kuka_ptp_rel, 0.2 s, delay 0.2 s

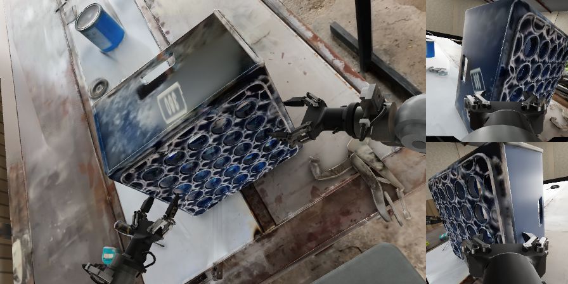R joints 51 2 -93 123 94 -3 -5, 528 -148 213, 72 66 -20, 64 -75 -18, 89. L joints 100 7 -61 -116 -98 6 13, 526 186 220, 69 -68 -23, -64 -73 23, 89. Camera 120 -111 863, 57 16 -81, -40 -81 -44

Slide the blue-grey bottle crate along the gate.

R: PTP_REL {A1 -0.81, A2 4.92, A3 0.22, A4 -4.74, A5 2.07, A6 1.57, A7 -0.94}
L: PTP_REL {A1 3.48, A2 5.32, A3 -1.29, A4 5.24, A5 -3.15, A6 -2.81, A7 2.26}
